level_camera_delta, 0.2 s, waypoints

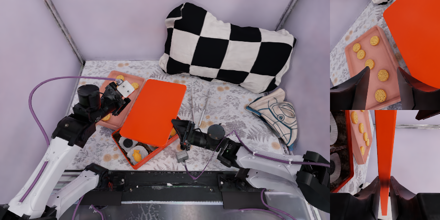R 23 662 323, -93 12 34, -10 -99 8, 16. L -179 577 403, 46 39 80, 67 45 -60, 40. Camera 857, -2 86 51, 100 2 0

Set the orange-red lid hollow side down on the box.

R491494502504513505484 L496503508484477489501
